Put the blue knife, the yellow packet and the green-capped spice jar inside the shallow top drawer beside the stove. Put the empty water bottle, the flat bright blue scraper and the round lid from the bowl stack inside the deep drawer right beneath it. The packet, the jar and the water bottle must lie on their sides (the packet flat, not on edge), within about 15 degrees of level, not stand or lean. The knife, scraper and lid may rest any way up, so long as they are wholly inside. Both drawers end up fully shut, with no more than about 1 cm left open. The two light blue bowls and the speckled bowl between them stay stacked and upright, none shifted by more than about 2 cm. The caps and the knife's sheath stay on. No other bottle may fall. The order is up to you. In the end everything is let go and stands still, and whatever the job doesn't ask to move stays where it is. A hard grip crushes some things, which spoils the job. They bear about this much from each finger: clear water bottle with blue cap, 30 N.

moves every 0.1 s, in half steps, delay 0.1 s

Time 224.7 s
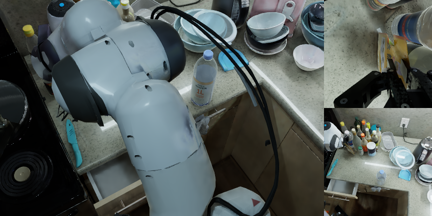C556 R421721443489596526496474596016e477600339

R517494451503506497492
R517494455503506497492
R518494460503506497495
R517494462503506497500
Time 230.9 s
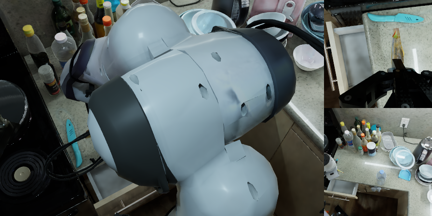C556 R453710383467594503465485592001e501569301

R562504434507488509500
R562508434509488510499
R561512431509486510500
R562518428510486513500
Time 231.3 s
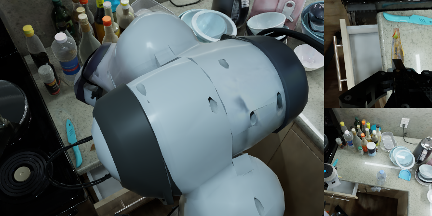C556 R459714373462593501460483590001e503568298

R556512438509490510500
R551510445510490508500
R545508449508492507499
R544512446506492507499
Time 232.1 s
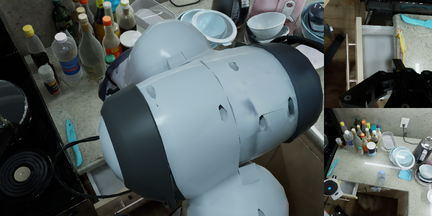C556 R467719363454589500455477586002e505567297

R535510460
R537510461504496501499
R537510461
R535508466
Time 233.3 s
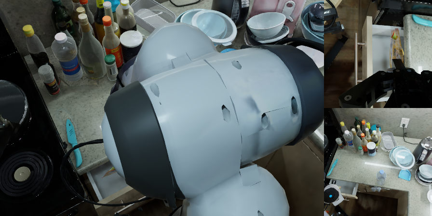C556 R472722357453588499453476585001e506567296

R504492500
R502494501
hold
hold
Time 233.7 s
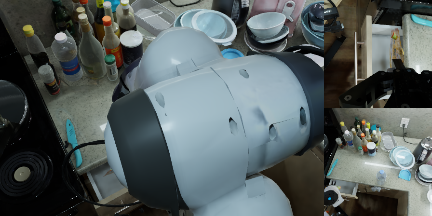C556 R473720356452588501453474584001e506567294

R500504500
R497506501
R497506501
R497506501
R497506501
R497506501
R497506501
R497504501
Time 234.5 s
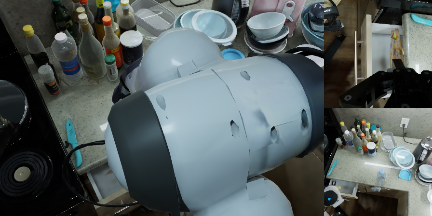C556 R473720356453588502453474584001e507567293

R497502501
R497500503
R496500505
R496500505
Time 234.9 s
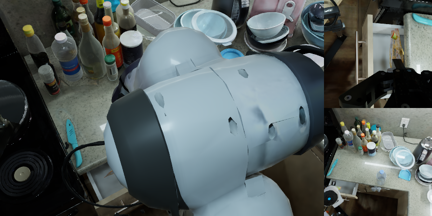C556 R473721356453588501453474584001e506567294

R499500504
hold
hold
hold
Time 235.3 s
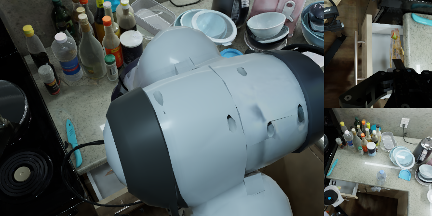C556 R473721356453588501453474584001e506567295

hold
R497528501505500504499
R497556503512498509500
R497584501517496511500
R503604503519494512500
R504612506519492512500
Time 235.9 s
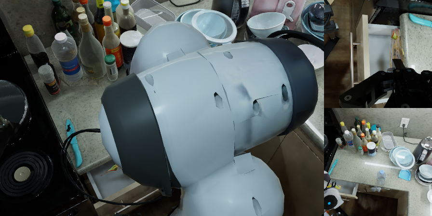C556 R471726356449586507457467584001e504569302

R502614511519492512500
R504612519522494515500
R506610524524494516500
R502604535525496514499
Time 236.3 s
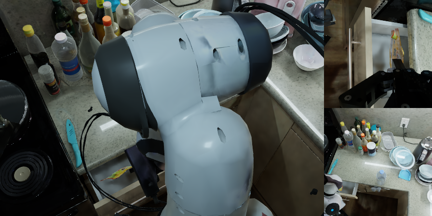C556 R470741355444582513457458580001e499577321

R495600545527498513500
R484588558528498511500
R477576564526498510500
R483554556521498506500
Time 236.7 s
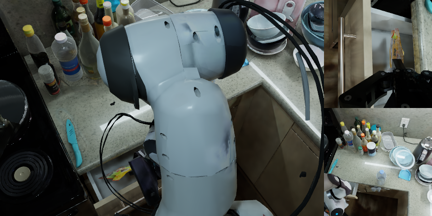C556 R468754359439577521460448575001e497589338

R486542553519498505500
R488532547518500505499
R492528544516500504499
R494526536514500503499
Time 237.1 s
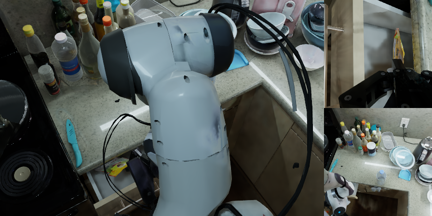C556 R464761366437573526462441571002e495597345

R498520527512498502499
R500518523510498502499
R500516522511498500499
R500516522511500500499
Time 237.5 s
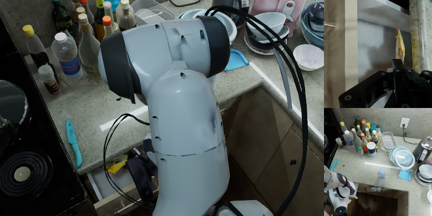C556 R462763369436571529463438570002e495601347

R499516519511500500499
R497518518508500501499
R498516516508498501499
R499512513506498500499
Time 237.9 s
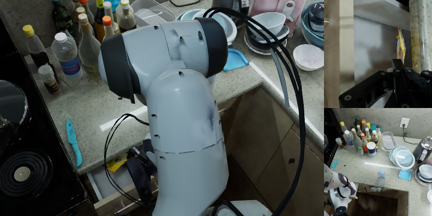C556 R461765371436570531464437568002e494603348

R503508510506498500499
R503506508507498498521
R504504506507498498521
R504502506507498498519
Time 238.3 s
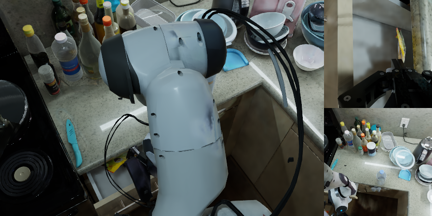C556 R461766372436570531464436568009e494604349

R502498505504498500509
R502494507
R502492505
R502494505
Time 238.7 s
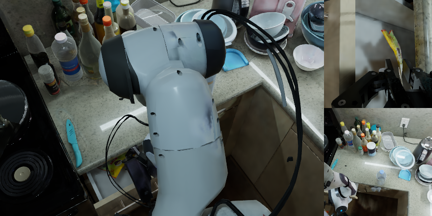C556 R461767372436570532463435567023e494605350

R504494501
R504494501
R504494501
R502494501
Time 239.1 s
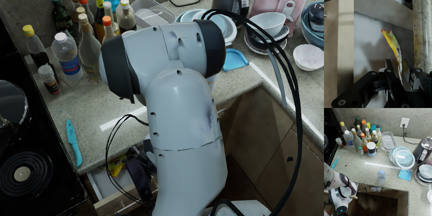C556 R461767373436569532463435566023e494605350

R503494499
R501494498
R501494498
R499494497
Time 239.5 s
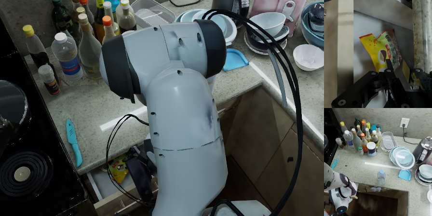C556 R462767373436569533463435566023e494605350

R499496497
R500496496
R500496496
R500498496
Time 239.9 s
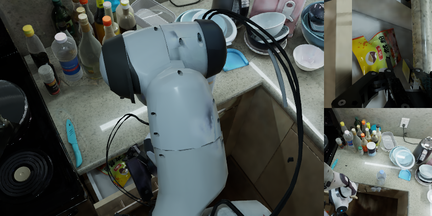C556 R462766373436569533463435566023e494605350

R500498496
hold
hold
hold
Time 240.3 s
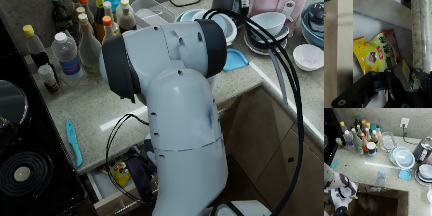C556 R462766373436569533463435566023e494604349

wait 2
R514484492
R529468486
R543438493496508505504
R552412503491514512500
R532400534484526520512
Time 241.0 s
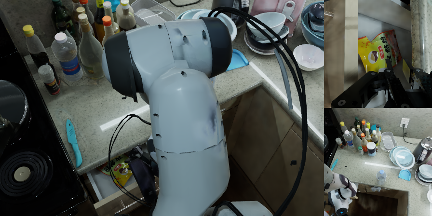C556 R465763371435569531463435567025e497601348

R512396558477534526508
R495404575473540530514
R482412579471540532507
R481424578471540532513
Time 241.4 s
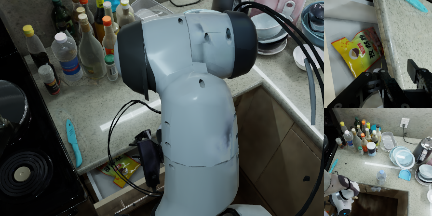C556 R468749379432564536482438577040e503591341

R483430583471542532507
R489440590471542530513
R494446594473542530508
R496466571479532522506
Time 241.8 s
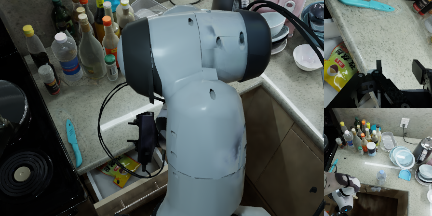C556 R466738390430558542508448585055e505586336

R495474575481532523505
R492478583480536524505
R491486574482532519500
R485488584483536521500
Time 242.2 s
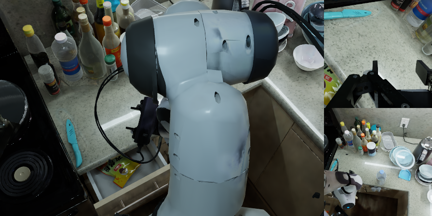C556 R467732400431554547525457587063e506585334

R482492592481538521500
R482498579483534517500
R479504586482536519505
R477510594481538521505
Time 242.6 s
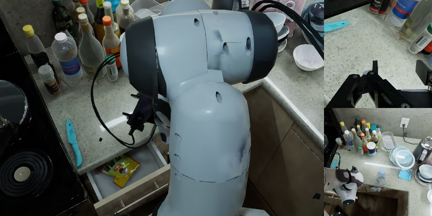C556 R465728410433550555542465584064e506585335

R478518586482534519500
R473522592482536519500
R471526598479538520500
R470526589480534518500
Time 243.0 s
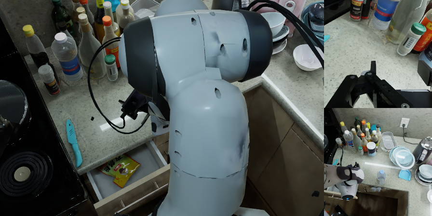C556 R463726421438548562558474578068e505587337

R467528592479534520500
R465528591481536521500
R464530589482534519500
R468532565484526513500
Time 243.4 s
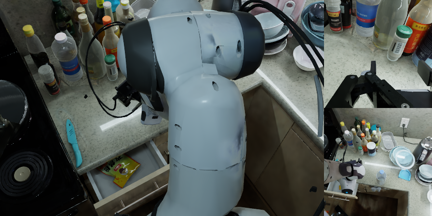C556 R460725433443546569571484569068e504590340

R468532556485522511500
R472530549485520511500
R473528547487520512500
R475528544487518510500
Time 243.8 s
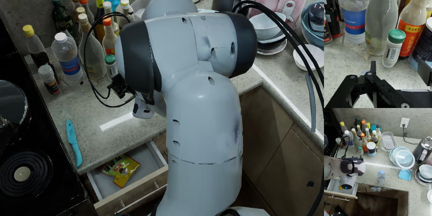C556 R458725439447546572577490563068e503593342

R474528539488516508500
R474528533488514508500
R475528531488514508500
R475528531488514508500
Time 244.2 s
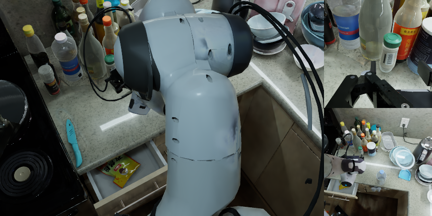C556 R457725444450545574581494559068e502595344

R476528529488514508500
R476528523489512506500
R476528517490510505500
R479528511492508503500
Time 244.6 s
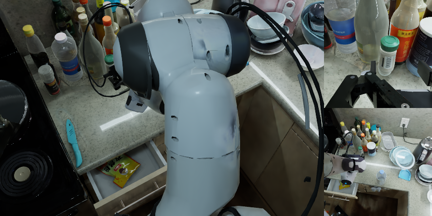C556 R456725447452545575583497556068e501596345

R479526509492506503500
R482526508492506503500
R481526510492506503500
R484524509492504503500
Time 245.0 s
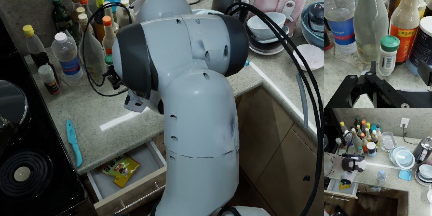C556 R456726447453546575584498554068e501597346

R487518506
R494510504
hold
R504496501
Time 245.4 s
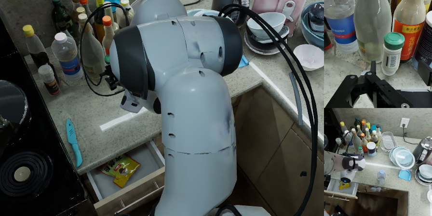C556 R453729448453547574585500553068e500599347

R504494500
R503494497
R503494497
R503494497
R503494497
R503494497
R503494497
R503494497
R490508520
R477520538
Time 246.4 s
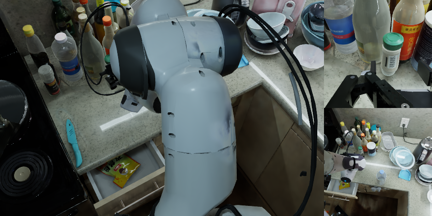C556 R454729449453547575585501553068e499600348

R472526545
R465536551
R462544549
R463546546
